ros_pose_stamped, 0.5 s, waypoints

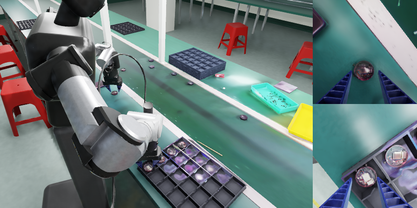R 219 -240 26, 4 20 -98, 98 -21 0, 48. L 173 392 26, 10 29 -95, 94 -34 0, 53. Camera 82 -803 788, 24 76 -60, 95 -30 0
right_pose: {position: {x: 0.2194, y: -0.2399, z: 0.0264}, orientation: {x: -0.772, y: -0.627, z: -0.078, w: 0.066}}
right_gripper: {position: 0.0480}
left_pose: {position: {x: 0.1729, y: 0.3919, z: 0.0257}, orientation: {x: -0.808, y: -0.569, z: -0.126, w: 0.089}}
left_gripper: {position: 0.0527}

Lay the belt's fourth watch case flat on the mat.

right_pose: {position: {x: 0.2704, y: -0.2345, z: 0.0635}, orientation: {x: -0.822, y: -0.557, z: -0.102, w: 0.063}}
right_gripper: {position: 0.0175}
left_pose: {position: {x: 0.1900, y: 0.4102, z: 0.0913}, orientation: {x: -0.791, y: -0.585, z: -0.142, w: 0.107}}
left_gripper: {position: 0.0585}
